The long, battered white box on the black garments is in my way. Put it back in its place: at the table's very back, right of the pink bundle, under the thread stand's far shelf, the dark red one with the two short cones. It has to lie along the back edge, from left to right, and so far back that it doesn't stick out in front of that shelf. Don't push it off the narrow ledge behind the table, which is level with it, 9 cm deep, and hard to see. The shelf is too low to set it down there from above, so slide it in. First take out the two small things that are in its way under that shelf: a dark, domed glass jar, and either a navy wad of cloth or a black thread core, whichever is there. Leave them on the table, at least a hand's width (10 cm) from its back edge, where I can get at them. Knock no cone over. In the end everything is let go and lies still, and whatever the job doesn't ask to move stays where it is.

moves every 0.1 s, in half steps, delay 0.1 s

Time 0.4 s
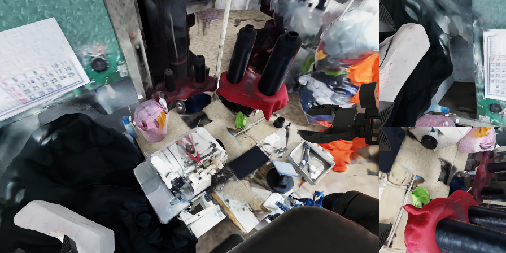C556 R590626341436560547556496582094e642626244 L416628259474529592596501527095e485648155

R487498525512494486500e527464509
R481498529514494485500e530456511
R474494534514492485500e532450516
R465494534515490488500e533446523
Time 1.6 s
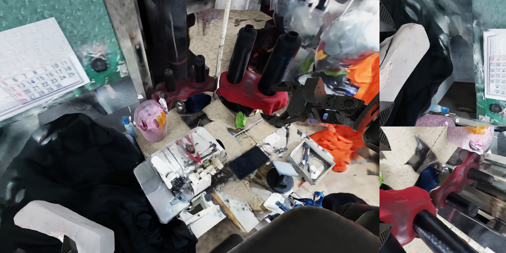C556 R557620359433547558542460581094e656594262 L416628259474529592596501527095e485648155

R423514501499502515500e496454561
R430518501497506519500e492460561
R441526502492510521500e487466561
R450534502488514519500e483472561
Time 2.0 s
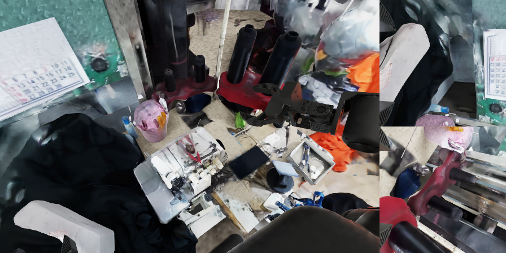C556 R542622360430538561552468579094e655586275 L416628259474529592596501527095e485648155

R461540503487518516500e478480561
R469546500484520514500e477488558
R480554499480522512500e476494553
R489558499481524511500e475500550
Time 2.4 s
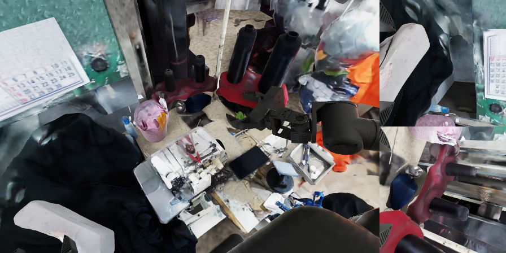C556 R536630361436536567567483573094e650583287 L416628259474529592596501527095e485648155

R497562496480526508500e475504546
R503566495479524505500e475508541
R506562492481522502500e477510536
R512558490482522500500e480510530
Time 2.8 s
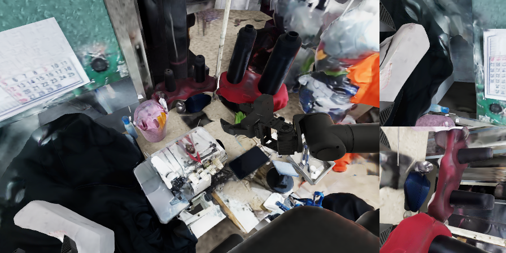C556 R536641360447543573580495560094e646584295 L416628259474529592596501527095e485648155

R512550490485518499500e483510525
R511542492489514499500e487510518
R508530493494512499500e489508512
R505520494494506499500e494506508
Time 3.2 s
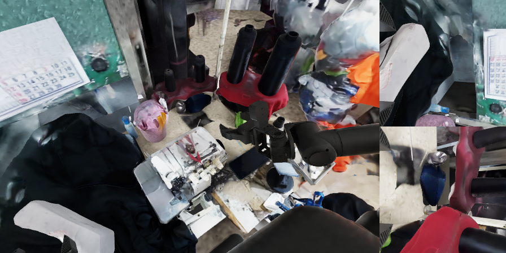C556 R538650359456549575586499551094e643585299 L416628259474529592596501527095e485648155

R502510496e499502502
hold
hold
hold
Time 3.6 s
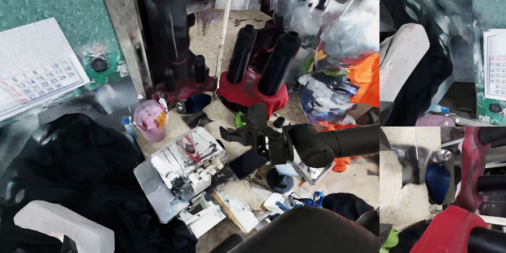C556 R539651358456550575586500550094e641587302 L416628259474529592596501527095e485648155

hold
R494504517503502499500e490504511
R474514552507502499500e465518538
R444524588512502499500e436536564
R421530608513504502500e414556573
R412530603510508507500e406570562
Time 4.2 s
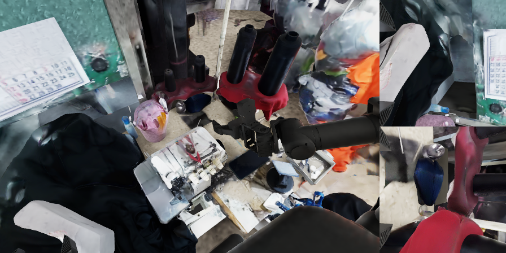C556 R528655374457545578587497549094e631592309 L416628259474529592596501527095e485648155

R424530580506512510500e416568543
R452524550503510508500e444548523
R481514520e476520508
R497504505
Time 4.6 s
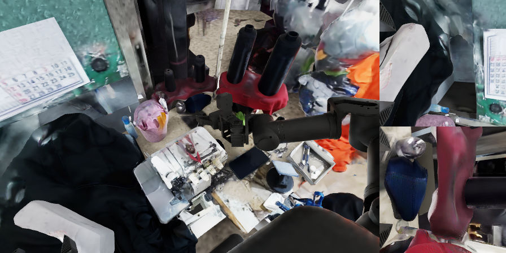C556 R517659385460541582590500544094e619602317 L416628259474529592596501527095e485648155

hold
hold
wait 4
R495498509503500499487
R490498520504500500487
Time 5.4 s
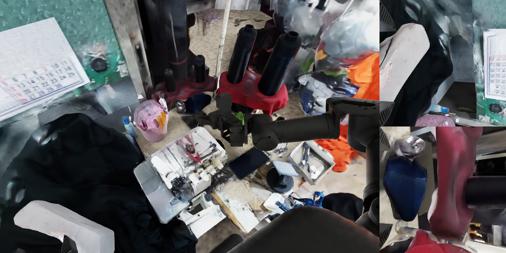C556 R517659385460540582590500544093e618603317 L416628259474529592596501527095e485648155

R487498525505500503476
R488498528505500503481
R489498526505500503475
R487498525505500503483
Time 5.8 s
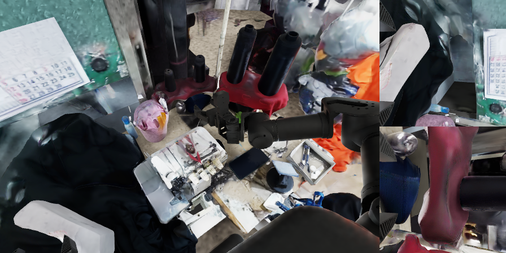C556 R514659391459536584590500544066e615604318 L416628259474529592596501527095e485648155

R487498525505500503476
R487500525505500503483
R489500526504500502482
R489502526504500502490
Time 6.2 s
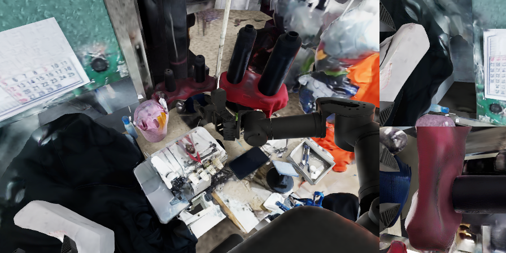C556 R512659395459533585590500544042e611606319 L416628259474529592596501527095e485648155

R489500526505500503494
R487500525
R488504523504502502500
R487502525505502503500
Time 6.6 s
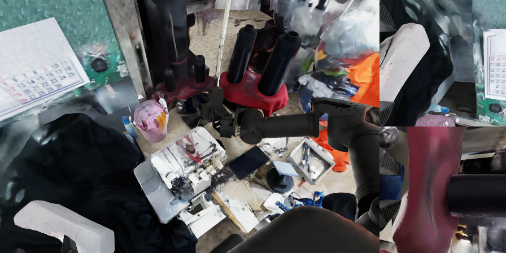C556 R509659401459529586590500543037e607608320 L416628259474529592596501527095e485648155

R486504524505502503500
R489506526
R486504524504504502500
R487502525504506502500
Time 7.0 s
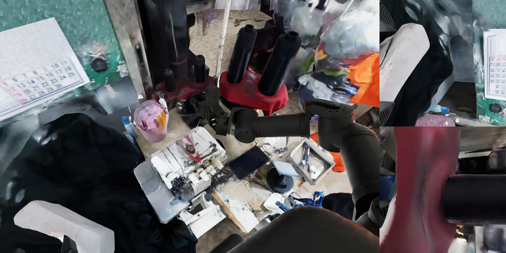C556 R506660406460526588591499542037e602610321 L416628259474529592596501527095e485648155

R486504522504504502500
R490504524504504502500
R488504523502504501500
R485504521500504500500
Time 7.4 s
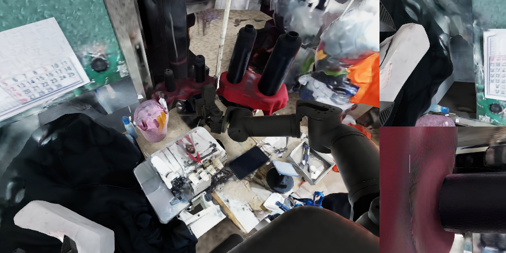C556 R504661410462523589592499539037e596613321 L416628259474529592596501527095e485648155

R486504522500506500500
R486502522
R492506516496502498500
R497508510494502499500
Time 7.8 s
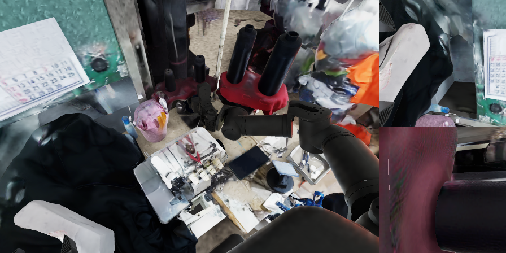C556 R501662414465525590593499537037e591614321 L416628259474529592596501527095e485648155

R497506505492502498500
R496510503490500497500
R502502496
R508500488
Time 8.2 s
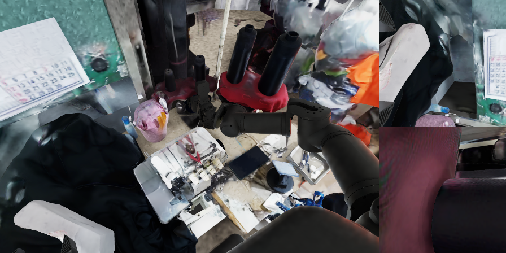C556 R501663414465530589593500536037e591613322 L416628259474529592596501527095e485648155

R513500482
R513502479498498499500
R512502481496498498500
R512504481
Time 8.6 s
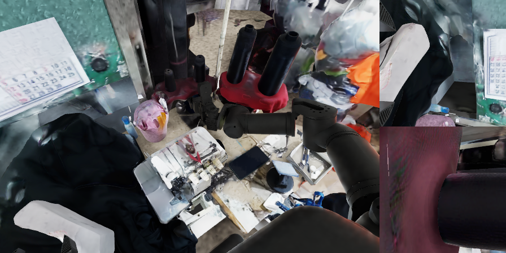C556 R504663411465530589593500537037e595612322 L416628259474529592596501527095e485648155

R512504477496498498500
R514504473495496497500
R515504474493496496500
R515504474492498498500
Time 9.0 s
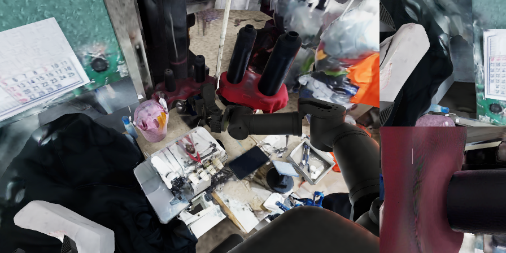C556 R507664407464534587592499538037e600610321 L416628259474529592596501527095e485648155

R514502473494498499500
R514502473495496497500
R514504473493496496500
R514502473495498497500
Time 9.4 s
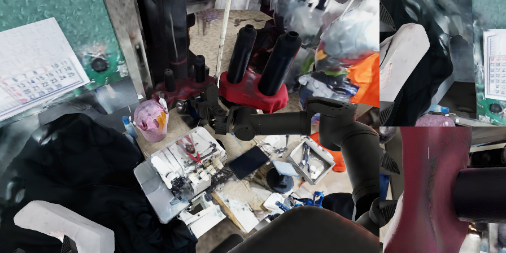C556 R510664402464538585592499540037e605608321 L416628259474529592596501527095e485648155

R512500472495498497500
R512502472494498499500
R508502484
R508504484496498498500
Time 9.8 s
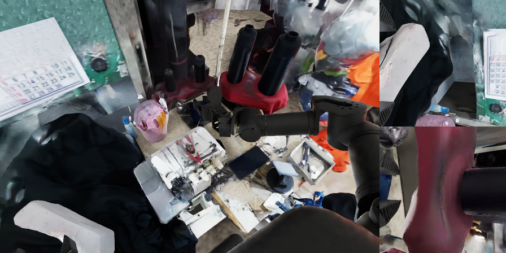C556 R512663398463540584591500540037e609606320 L416628259474529592596501527095e485648155

R510504480
R509502482
R506504483496498498500
R508504484
